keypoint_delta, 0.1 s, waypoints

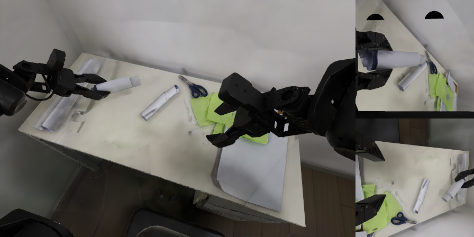R 107 466 244, -43 86 29, 36 -13 92, 79. L -291 554 457, 65 66 37, 34 17 -92, 45. Camera 701, 0 87 50, 100 0 0

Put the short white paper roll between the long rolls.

R501499501498502497502500505 L444507534483496556450505526
